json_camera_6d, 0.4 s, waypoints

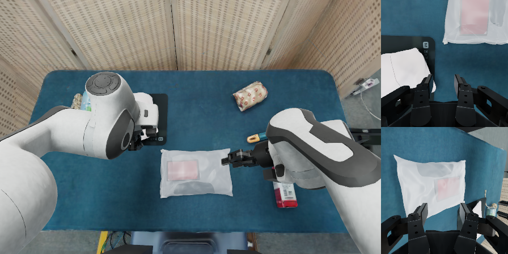R 133 117 700, -67 31 67, -74 -25 -63, 51. L -174 40 734, 0 39 92, 4 92 -39, 34. Camera 854, -1 -39 -92
{"right": {"position": [0.133, 0.117, 0.700], "rotation": [0.022, 0.917, -0.398, -0.738, -0.253, -0.625], "gripper": 0.051}, "left": {"position": [-0.174, 0.040, 0.734], "rotation": [0.999, -0.037, 0.012, 0.039, 0.919, -0.393], "gripper": 0.034}}

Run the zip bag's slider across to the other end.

{"right": {"position": [0.135, 0.118, 0.703], "rotation": [0.022, 0.916, -0.401, -0.738, -0.255, -0.625], "gripper": 0.051}, "left": {"position": [-0.174, 0.040, 0.732], "rotation": [0.999, -0.038, 0.013, 0.040, 0.919, -0.393], "gripper": 0.034}}
